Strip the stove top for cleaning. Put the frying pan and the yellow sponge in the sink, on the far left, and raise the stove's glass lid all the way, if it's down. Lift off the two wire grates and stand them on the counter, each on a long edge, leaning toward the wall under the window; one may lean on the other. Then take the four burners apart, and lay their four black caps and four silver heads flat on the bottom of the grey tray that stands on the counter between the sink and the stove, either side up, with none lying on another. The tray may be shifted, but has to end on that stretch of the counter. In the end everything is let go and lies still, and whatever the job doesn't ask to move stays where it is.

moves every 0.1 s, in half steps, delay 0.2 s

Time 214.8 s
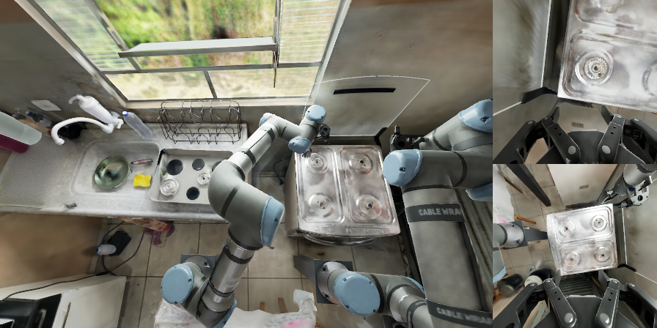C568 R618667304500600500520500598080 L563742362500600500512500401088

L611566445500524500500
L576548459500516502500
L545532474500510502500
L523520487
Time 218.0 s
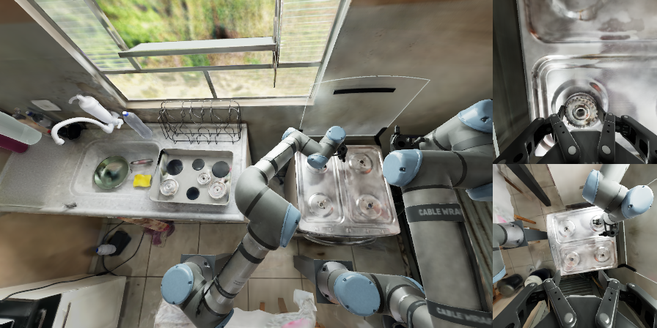C568 R618667304500600500520500598080 L584763353500600500496500400070

L498500498500500500460
hold
hold
hold
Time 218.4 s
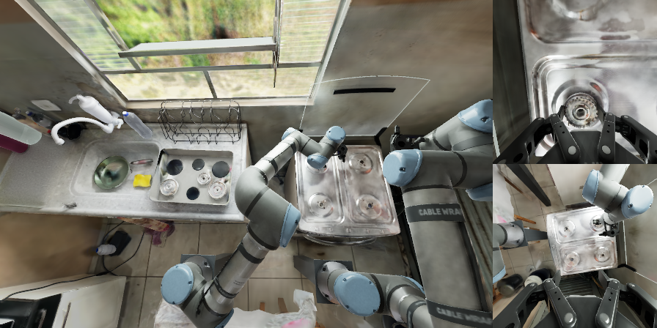C568 R618667304500600500520500598080 L584763353500600500496500400070

hold
L498476498
L496450498
L470418493
L446388488
L413378480
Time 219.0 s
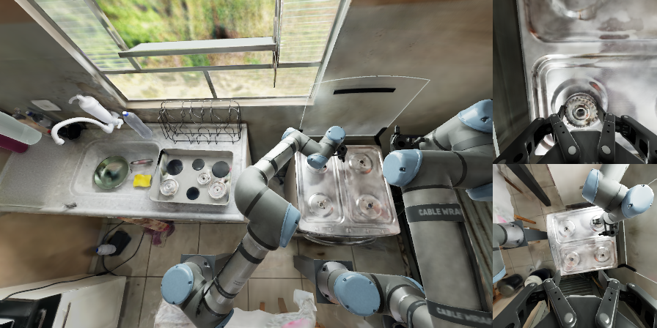C568 R618667304500600500520500598080 L584762353500600500496500400070

L385378473
L367382468
L395410475
L389414473
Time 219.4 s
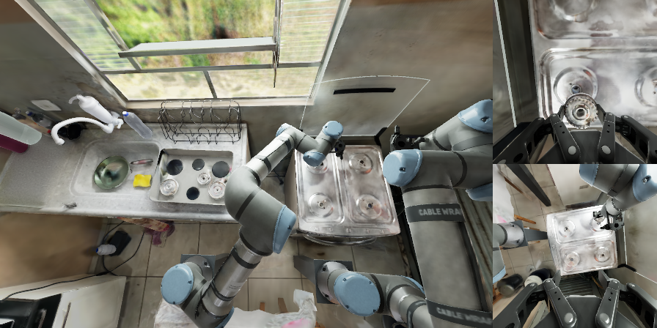C568 R618667304500600500520500598080 L575749351499600500496500400070

L383412473
L371406470
L359398468500502498490
L353394465
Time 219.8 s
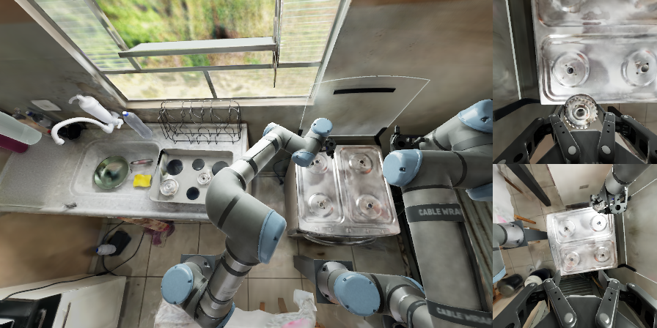C568 R618667304500600500520500598080 L561739347499600500496500400070

L387418471
L385416471
L383416471
L371408468
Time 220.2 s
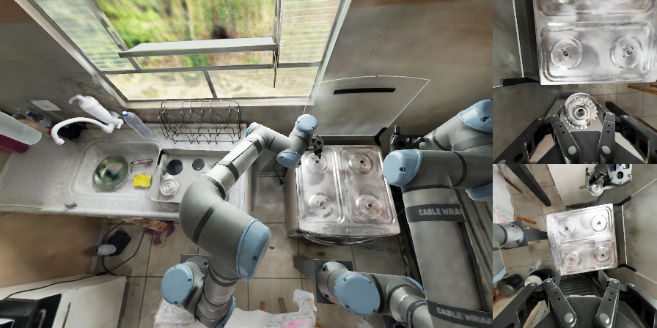C568 R618667304500600500520500598080 L544728344500600500495500400070

L361402466
L371408468
L383416469
L417440476
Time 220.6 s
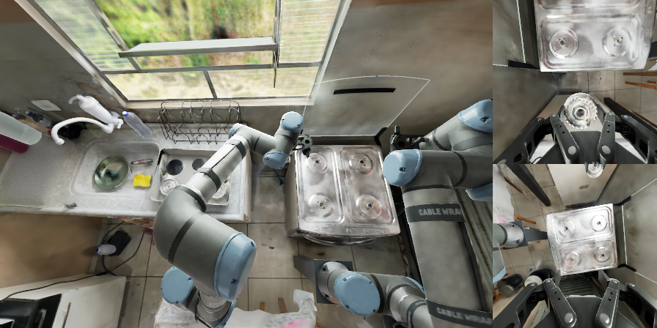C568 R618667304500600500520500598080 L529718340500600500495500400070

L447460484
L470476491
L486486495
L494490498
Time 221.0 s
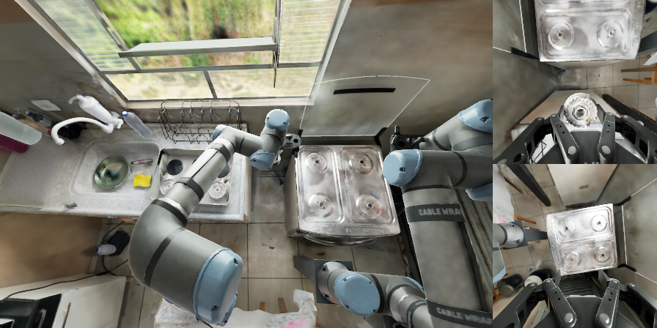C568 R618667304500600500520500598080 L518710338500600500495500400070

L498494498
L500496498
hold
hold
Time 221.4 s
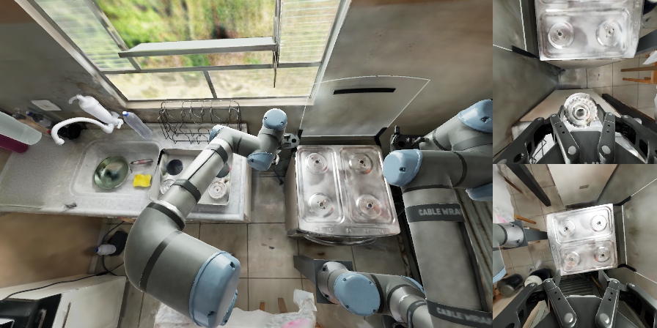C568 R618667304500600500520500598080 L516709337500600500495500400070

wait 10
L488502505
L451506520
L396516535500502500490
L330526551
L265534558
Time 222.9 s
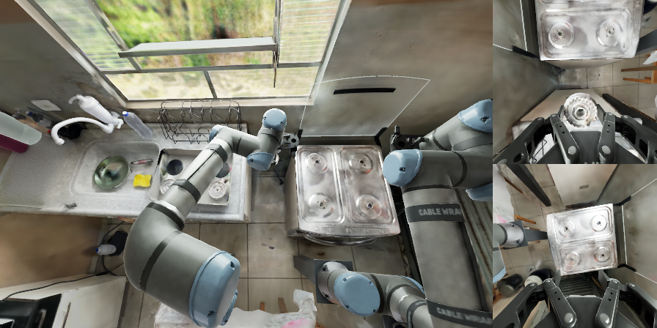C568 R618667304500600500520500598080 L515709338500600500495500400070

L300528545
L260534537
L225540522
L273532512
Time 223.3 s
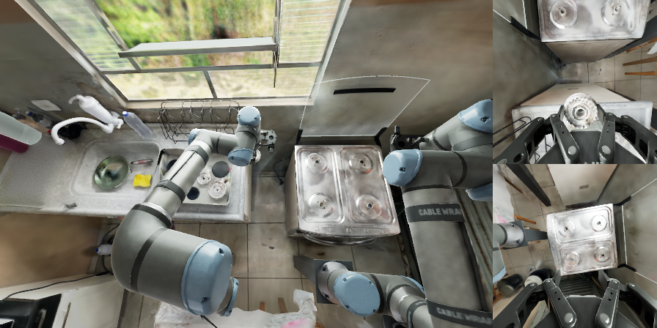C568 R618667304500600500520500598080 L492713344500600500494500400070

L240540493500502500490
L221544470
L275536468
L258540447
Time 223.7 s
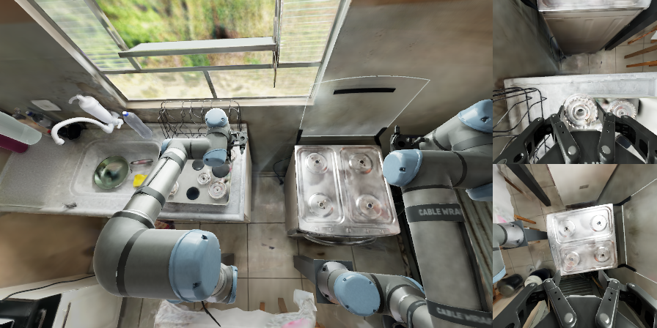C568 R618667304500600500520500598080 L463717347500600500494500400070

L259542427
L311532438
L313534424
L331532418500502500490
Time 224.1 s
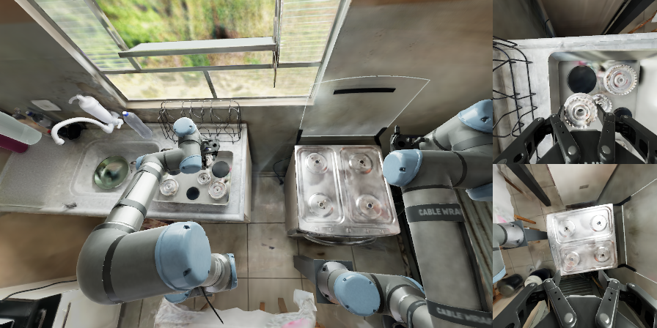C568 R618667304500600500520500598080 L433722341500600500493500400070

L347530419
L381524431
L420516450
L453508468
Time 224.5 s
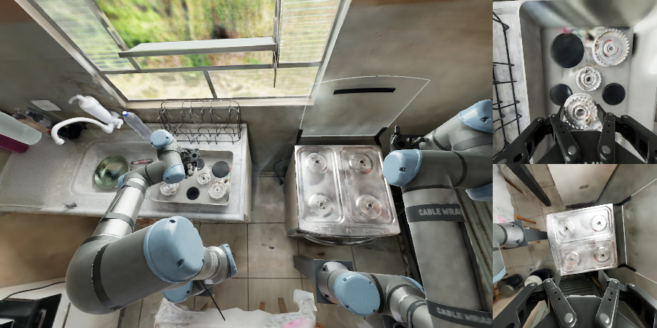C568 R618667304500600500520500598080 L412726333500600500493500400070

L475504483
L488500489
L494500494
L496500496
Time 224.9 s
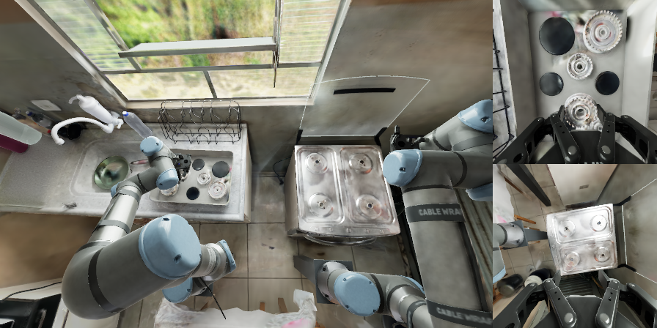C568 R618667304500600500520500598080 L405728328501600499492500400070

hold
hold
hold
hold
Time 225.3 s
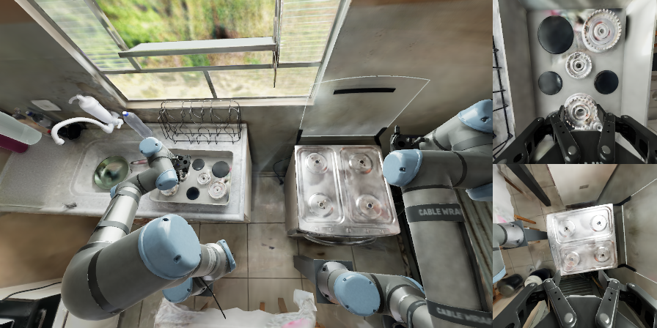C568 R618667304500600500520500598080 L404728328500600500492500400070

hold
L502512502
L502524502
L502532500
L502542500
L504546500
L504548500
L504550498
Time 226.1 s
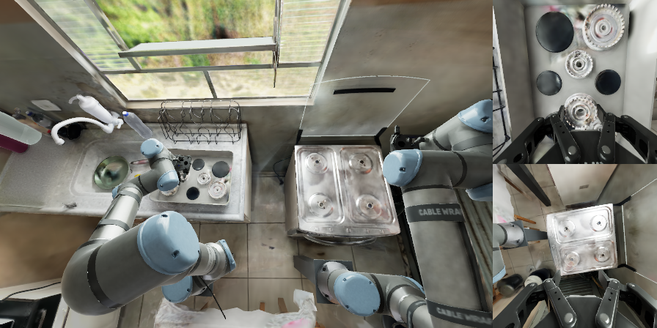C568 R618667304500600500520500598080 L404731328500600500492500400070

L504550498
L504548498
L504536500500500500514
L502524500500500500511
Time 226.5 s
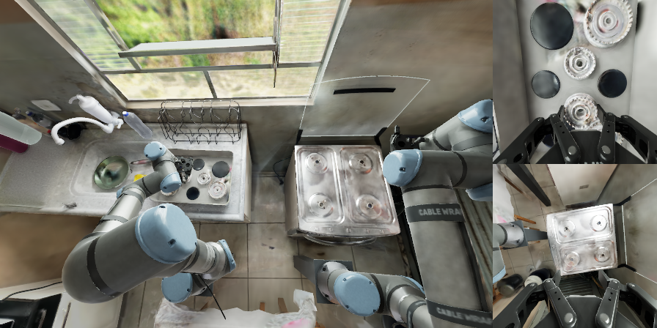C568 R618667304500600500520500598080 L404736328500600500493500400070

L502514500500500500511
L502508500500500500511
L502506500500500500511
L502504500
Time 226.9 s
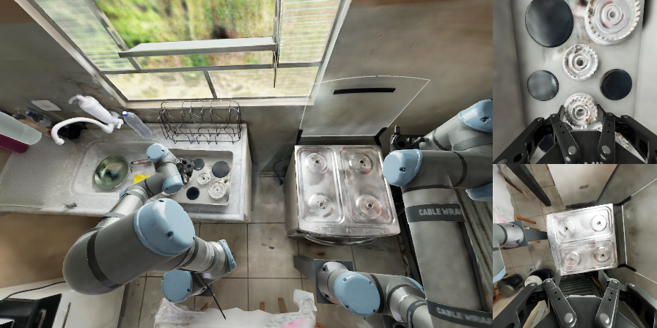C568 R618667304500600500520500598080 L404740328500600500493500400076

L502504500
hold
hold
hold
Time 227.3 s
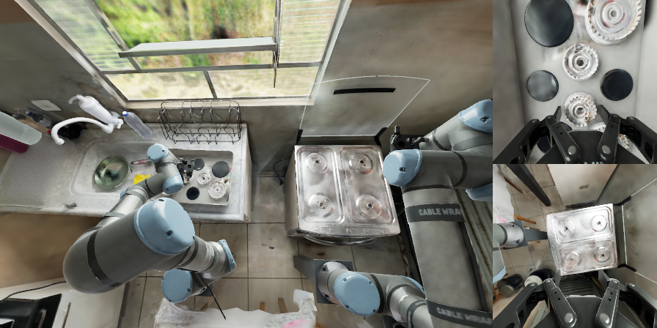C568 R618667304500600500520500598080 L404740328500600500493500400081

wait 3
L500476500
L500454500
L500416498
L498386498
L498362492500500500507
L499346486500500500507
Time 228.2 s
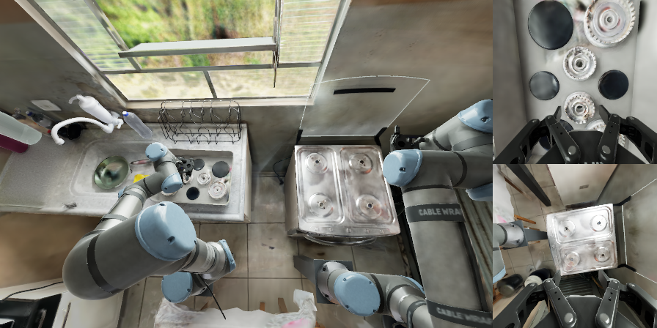C568 R618667304500600500520500598080 L405736327500600500493500400081

L499338478500500500507
L497332470500500500507
L498334466
L498336464
